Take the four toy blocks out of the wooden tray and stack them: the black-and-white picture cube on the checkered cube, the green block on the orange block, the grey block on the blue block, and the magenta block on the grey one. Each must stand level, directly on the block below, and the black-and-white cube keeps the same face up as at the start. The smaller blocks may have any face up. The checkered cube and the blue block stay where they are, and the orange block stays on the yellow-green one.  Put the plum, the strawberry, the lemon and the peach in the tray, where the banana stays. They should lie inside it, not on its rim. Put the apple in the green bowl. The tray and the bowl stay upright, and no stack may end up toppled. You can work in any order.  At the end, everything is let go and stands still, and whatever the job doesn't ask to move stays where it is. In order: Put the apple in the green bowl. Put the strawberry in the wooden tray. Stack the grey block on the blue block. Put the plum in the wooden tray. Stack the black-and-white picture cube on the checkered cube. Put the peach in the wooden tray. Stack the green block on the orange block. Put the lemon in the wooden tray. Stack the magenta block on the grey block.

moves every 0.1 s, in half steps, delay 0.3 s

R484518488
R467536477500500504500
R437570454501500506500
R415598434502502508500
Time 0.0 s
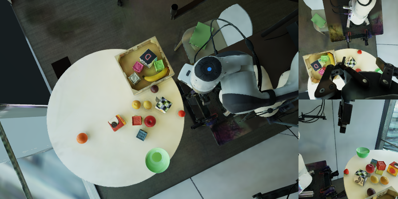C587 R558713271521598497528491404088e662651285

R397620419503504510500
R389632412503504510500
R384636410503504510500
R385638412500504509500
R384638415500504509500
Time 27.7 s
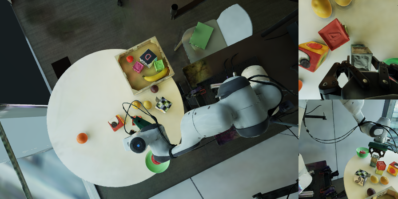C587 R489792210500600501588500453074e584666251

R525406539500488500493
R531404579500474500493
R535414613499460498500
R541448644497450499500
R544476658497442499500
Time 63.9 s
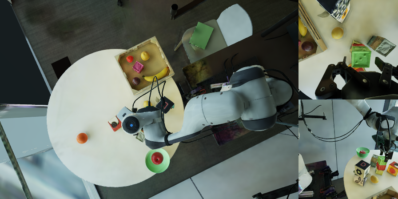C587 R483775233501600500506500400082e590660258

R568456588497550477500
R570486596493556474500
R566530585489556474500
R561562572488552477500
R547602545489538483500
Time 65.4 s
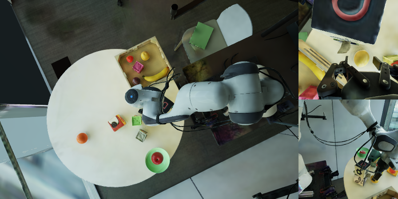C587 R501800258525597493458505409074e583665263

R487496489492500506500
R491496491493500504500
R495496496
hold
hold
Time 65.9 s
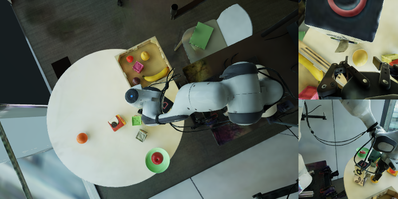C587 R500800257523597491458502409074e583665262

hold
hold
hold
hold
hold
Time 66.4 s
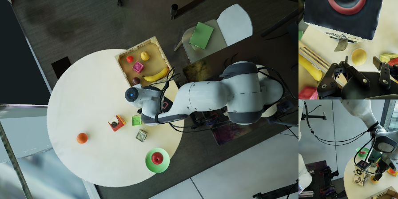C587 R499800257522597490458500409074e582665263

hold
R498520501
R496540500
R496556502
R496568502
R497566504
R496558502
R496546502
R494536501
R494526501
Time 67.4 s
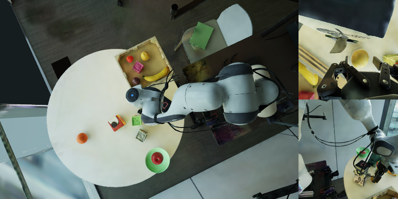C587 R499807257522597490458500409074e579668262

R493520499
R496516500
R498516501
R498516501500498500460
R498516501500498500460
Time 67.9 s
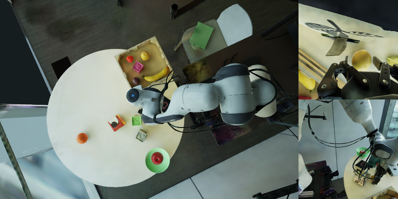C587 R500810257523597490458500409074e578669262

R501516502500498500460
R501516502502500499460
R515498503502500499460
R527480504502500499460
R527436504502500499460
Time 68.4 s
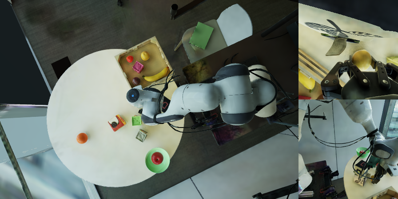C587 R499810257522597490458500409052e578669262

R526390502502500499460
R525356516
R528338531
R534364577505506497490
R542398616505510497490
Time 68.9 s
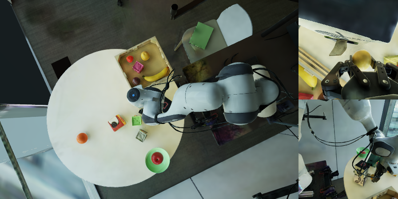C587 R500802256521597488458498409052e582665264

R544452658506514494490
R545490685505514493490
R547522697503512494490
R549540696503512494490
R547558688503512494490
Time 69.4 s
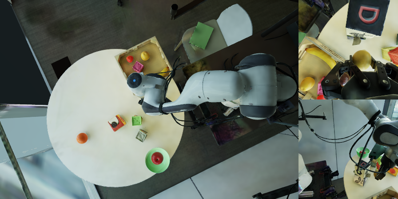C587 R501785272519597487453498412052e591658269

R539570683504512495490
R529588652504510498490
R518600622504508498490
R503596573
R492588536
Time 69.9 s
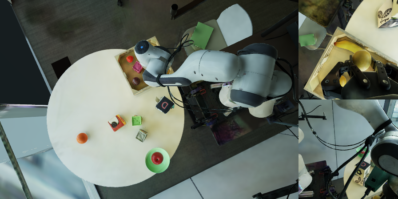C587 R510792309520597486445499416051e588660278

R486558512
R483530502
R483508502
R485502501
R489502501
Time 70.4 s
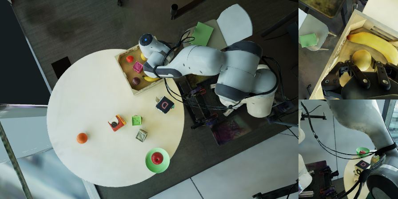C587 R513808321521597486443500418051e580668282

R492502502
R496502502
hold
hold
hold
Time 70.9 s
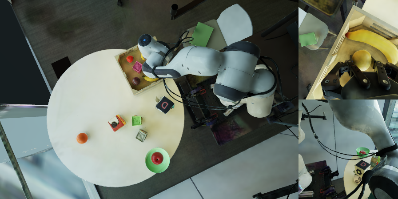C587 R511808321520597487443500418051e579668282

hold
R502504499499500498534
R502508499499500498534
R502508499499500498534
R503504501500500500526
R508482498500500500517
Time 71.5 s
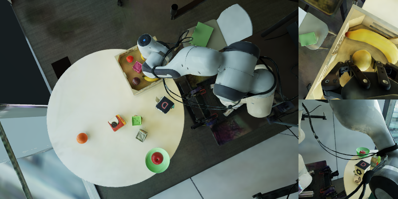C587 R511809321520597487443500418058e579669282

R517460493501500502509
R514430492
R513402491
R491394487504500507494
R468396487506500511494
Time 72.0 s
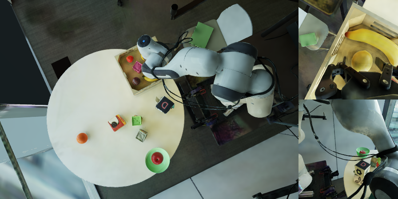C587 R511809321521597487443501418085e579669282

R430420488514500517495
R400442490518500520500
R383472497521500523500
R378496502521500523500
R406522507517502516500
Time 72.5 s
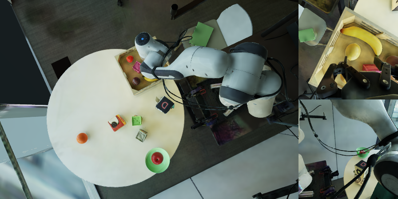C587 R501795319512599490444498417079e582665279

R432540514515502510500
R461534516510502506500
R478518514506504503500
R488500511
R492488506
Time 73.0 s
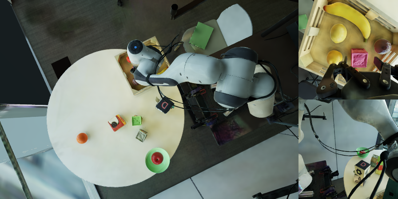C587 R484798318502600498445500416079e578669277

R494486506
R497486506
R498488505
R503490505
R504492503
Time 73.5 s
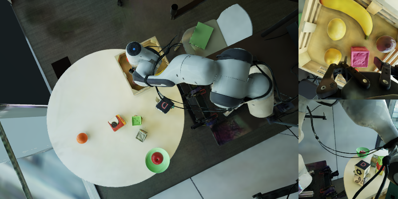C587 R483800318501600500444500417079e575671277

R506494499
R505494497
R505496497
R507498496
R508502498
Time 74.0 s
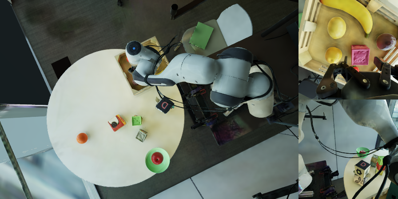C587 R482799319500600500443500418079e576671277

R508502498
R506502499
hold
hold
hold
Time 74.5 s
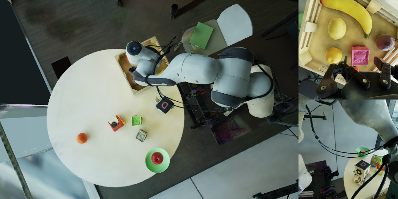C587 R483799319501600500443500418079e576671278

hold
R495518503
R493534504
R493544504
R491550505
R491546505
R489540506
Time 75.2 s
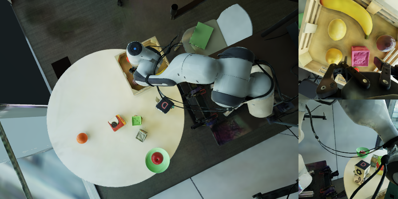C587 R483799319500600500444500417079e576671278

R488530504
R488522504
R490516503
R492514502
R492514502498500501460
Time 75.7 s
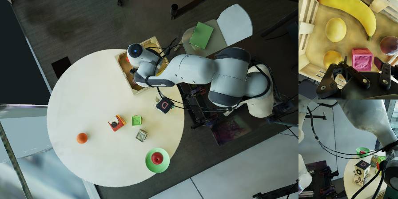C587 R484805319501600501444501417079e574673278

R492514502498500501460
R494514501498500501460
R496514500498500501460
R504498498498500501460
R511482494498500501460
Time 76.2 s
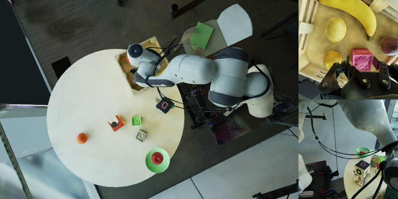C587 R484805319501600501444501417058e574673278

R513444482498500501460
R515408469498498501460
R514374433
R520354401
R519358367500498496490
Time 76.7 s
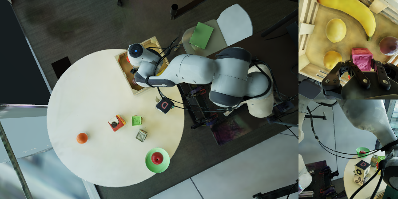C587 R484801318499600501444500417049e577670277

R519370349499498494490
R520388339499496494490
R522404338499498494490
R524416337502498495490
R527424334502498495490
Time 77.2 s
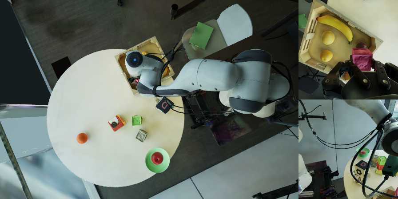C587 R482777295498600500447499415049e589660271

R527430331502498495490
R528432328502498495490
R526438329502498495490
R522440329502498495490
R517448328502498495490
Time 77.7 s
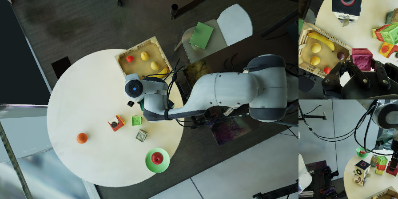C587 R484763262498600500449499414049e598654265

R514458327502498495490
R510480336503498494490
R507500344504498495490
R498542378506498494490
R494576408506500494490
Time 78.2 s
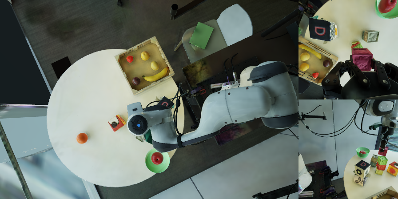C587 R488755231498600498452497412049e602653259

R486612449506500494490
R480634475
R479624491
R485606497
R489564497
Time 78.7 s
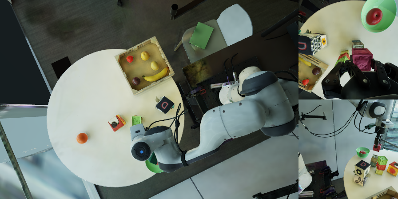C587 R491763210500600499454499411049e598657253

R491530496
R492508493
R494500494
R494500494
R494502494
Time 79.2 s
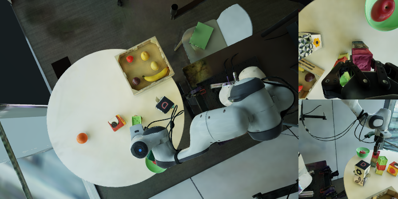C587 R490779210500600501454501411049e592662249

R497502495
R498504496
R499504498
R499504498
R500504500
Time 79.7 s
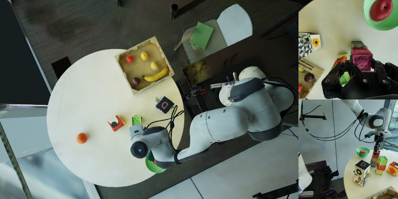C587 R489778209500600500453500412049e592662249

hold
hold
hold
hold
hold
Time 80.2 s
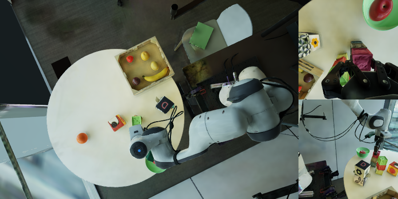C587 R489779209500600501453500412049e591662248

hold
hold
hold
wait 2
R502502499
R504504498
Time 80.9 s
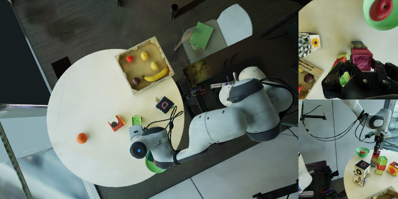C587 R489779209500600501453501412049e591662248

R504504498500500500534
R504506498500500500534
R503504501500500500534
R503504501500500500526
R512486505500500500518
R520466507500500500509
R517420507
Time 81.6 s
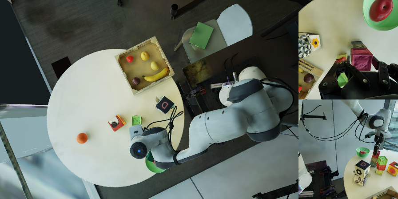C587 R489779209500600501453501412070e591662248

R511378503
R501370502
R496378500
R496424505
R498464505
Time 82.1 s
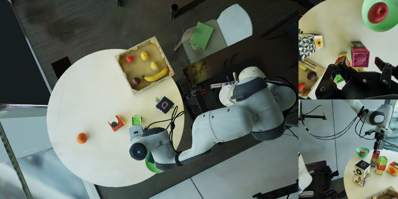C587 R490767209501600500453501412083e594660250

R499492507
R500502509
R500504509
R499504507
R499502507
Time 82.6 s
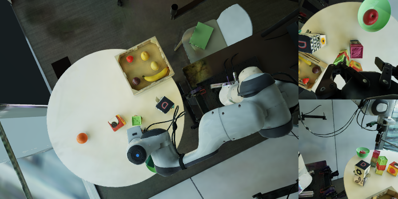C587 R489757208501600499453500412083e597657252

R499502507
R500502504
R501502502
R501502502
hold
hold
